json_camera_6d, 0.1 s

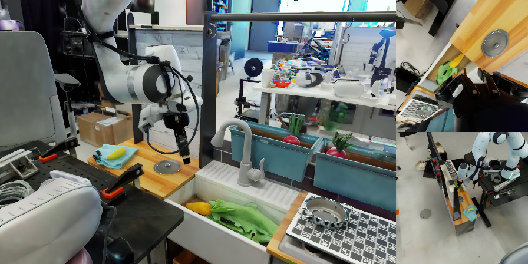R -39 80 839, 18 89 42, -16 -39 91, 36. Camera 497, 0 -92 -40
{"arm": {"position": [-0.039, 0.080, 0.839], "rotation": [-0.971, 0.230, -0.068, -0.157, -0.395, 0.905], "gripper": 0.036}}

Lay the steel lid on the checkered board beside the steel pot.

{"arm": {"position": [-0.070, 0.064, 0.862], "rotation": [-0.947, 0.297, -0.122, -0.240, -0.402, 0.884], "gripper": 0.036}}
